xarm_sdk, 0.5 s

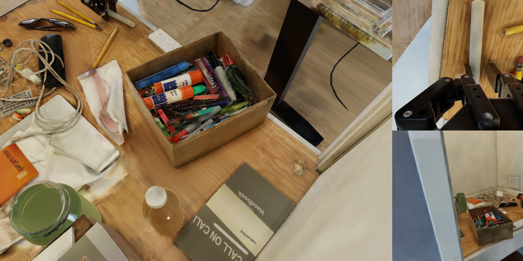R 610 -264 15, 5 -16 -99, 96 27 0, 26. Camera 835 373 572, -28 -34 -89, -77 64 0
arm.set_servo_cartesian([610.5, -263.7, 15.4, 179.8, 9.9, 105.9])
arm.set_gripper_position(254)

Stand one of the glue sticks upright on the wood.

arm.set_servo_cartesian([607.4, -260.3, 45.7, 180.2, 9.9, 106.4])
arm.set_gripper_position(249)
